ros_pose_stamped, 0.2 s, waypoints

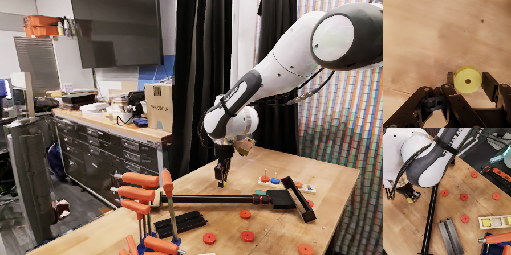R 632 -188 43, 1 1 -100, -35 94 0, 36. Camera 153 463 475, 68 -69 -25, -72 -70 -2
pose: {position: {x: 0.6317, y: -0.1880, z: 0.0434}, orientation: {x: -0.176, y: 0.984, z: 0.002, w: 0.004}}
gripper: {position: 0.0356}

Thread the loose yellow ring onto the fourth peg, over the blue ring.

pose: {position: {x: 0.6043, y: -0.2189, z: 0.0958}, orientation: {x: -0.163, y: 0.987, z: 0.003, w: -0.002}}
gripper: {position: 0.0000}
